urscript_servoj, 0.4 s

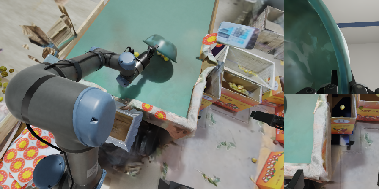R joints -73 -54 -111 -76 82 16, 377 -367 826, 49 1 -87, -3 -100 -2, 87. L joints -91 -118 -100 -142 -71 92, 752 66 601, 94 -35 0, -2 -4 100, 12. Camera 146 36 1240, 40 3 -91, 28 -95 9
servoj([-1.2758, -0.9457, -1.9378, -1.3285, 1.4359, 0.2786]) # right
rq_move(1) # right
servoj([-1.5944, -2.0538, -1.7494, -2.4792, -1.2334, 1.6027]) # left
rq_move(219) # left

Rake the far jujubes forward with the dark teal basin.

servoj([-1.5760, -2.0053, -1.8208, -2.4523, -1.2153, 1.6028]) # left
rq_move(255) # left
